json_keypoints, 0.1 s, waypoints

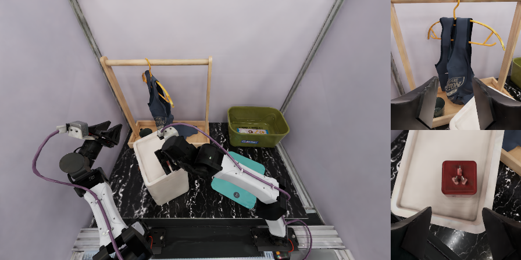R 229 155 330, 63 52 -57, 64 -77 0, 72. L 308 381 456, 90 -28 33, -29 -96 0, 49. Camera -115 55 869, 69 0 -73, -1 -100 -1
{"right": {"points": [153.2, 92.5, 398.2, 199.7, 190.9, 329.8, 258.3, 120.0, 329.6]}, "left": {"points": [200.0, 413.8, 415.9, 298.3, 348.0, 455.7, 318.3, 413.6, 455.5]}}

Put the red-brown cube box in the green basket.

{"right": {"points": [162.8, 95.8, 395.3, 208.8, 195.0, 327.2, 268.5, 123.2, 327.1]}, "left": {"points": [200.8, 413.9, 416.8, 298.6, 346.7, 456.1, 319.5, 413.5, 456.2]}}
